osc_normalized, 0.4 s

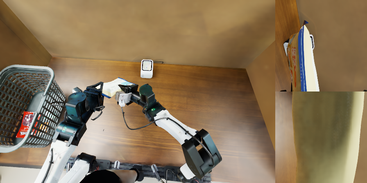R 373 121 257, 48 86 -17, 58 -17 80, 23. L 324 195 318, 91 -15 -38, 37 -7 92, 63. Camera 16 -3 900, 47 4 -88, 8 -100 0

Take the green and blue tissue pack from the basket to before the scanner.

[0.004, -0.020, -0.007, -0.015, -0.006, -0.011, 1.00, -0.289, 0.305, 0.170, 0.151, 0.233, 0.108, -0.71]
